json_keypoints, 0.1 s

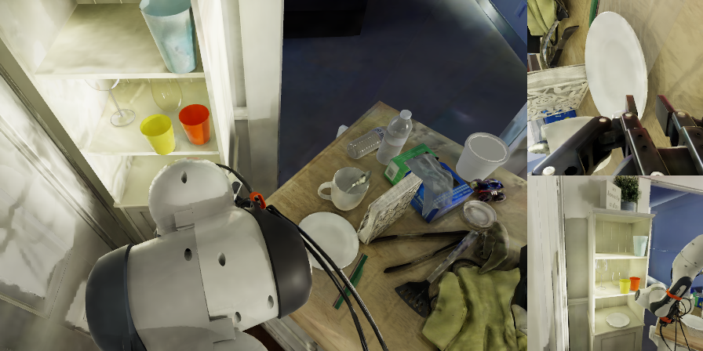R 533 -139 117, -26 -83 -49, 14 47 -87, 26. Camera 135 -20 922, 58 -9 -81, -16 -99 0
{"arm": {"points": [563.7, -39.6, 176.3, 529.6, -150.0, 136.8, 536.0, -128.4, 97.1]}}

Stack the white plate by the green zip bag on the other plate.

{"arm": {"points": [561.3, -45.5, 160.7, 527.7, -155.7, 120.3, 534.5, -134.1, 81.0]}}
